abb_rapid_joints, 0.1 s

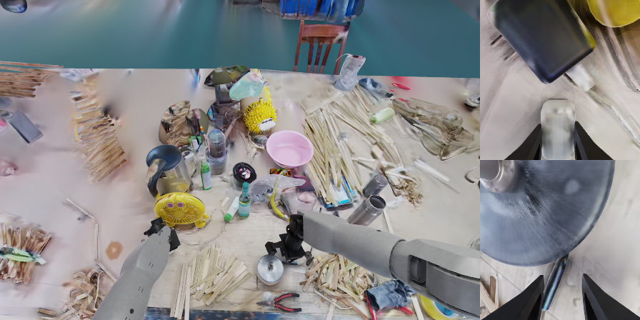R joints -40 -28 90 57 2 -12 57, 429 -140 30, -30 13 -94, 93 27 -26, 33. L joints 2 19 -13 -64 65 43 -40, 475 336 22, 15 9 -98, 47 -88 -1, 26. Torso joints -122. Base. Camera 163 60 1009, 61 -2 -79, 0 -100 2
T_ROB_R: MoveAbsJ [-40.1,-28.2,90.5,57.0,2.2,-11.8,56.9], vmax, fine, tool0;
T_ROB_R: g_MoveTo 33.2;
T_ROB_L: MoveAbsJ [2.3,18.6,-13.1,-64.5,64.9,42.9,-39.7], vmax, fine, tool0;
T_ROB_L: g_MoveTo 26.4;
Set_torso [-122.5];
Set_base [0.0,0.0,0.0];

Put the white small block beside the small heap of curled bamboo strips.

T_ROB_R: MoveAbsJ [-39.7,-27.4,90.5,55.7,2.2,-11.2,56.6], vmax, fine, tool0;
T_ROB_R: g_MoveTo 32.7;
T_ROB_L: MoveAbsJ [1.8,21.5,-17.1,-69.0,69.5,44.7,-40.6], vmax, fine, tool0;
T_ROB_L: g_MoveTo 15.3;
